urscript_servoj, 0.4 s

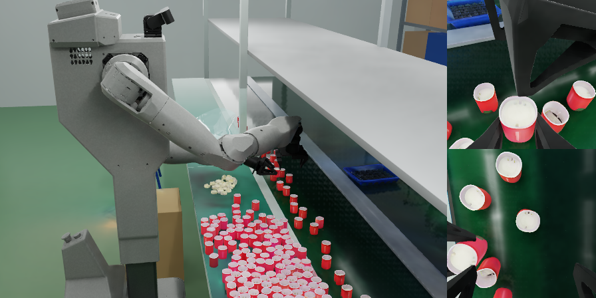R joints -51 -6 58 59 24 -43 71, 667 138 88, 4 27 -96, 100 -5 3, 88. L joints -7 10 -7 -98 4 21 14, 603 156 58, 87 -33 -36, -36 -93 0, 29. Camera 128 -1744 876, 12 93 -34, 99 -13 0
servoj([-0.8855, -0.0962, 1.0200, 1.0294, 0.4111, -0.7576, 1.2438]) # right
rq_move(4) # right
servoj([-0.1166, 0.1749, -0.1258, -1.7191, 0.0643, 0.3664, 0.2448]) # left
rq_move(174) # left

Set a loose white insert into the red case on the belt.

servoj([-0.8432, -0.0536, 0.9759, 0.9975, 0.4369, -0.7086, 1.2359]) # right
rq_move(1) # right
servoj([-0.1230, 0.1627, -0.1264, -1.6614, 0.0565, 0.3130, 0.2247]) # left
rq_move(205) # left
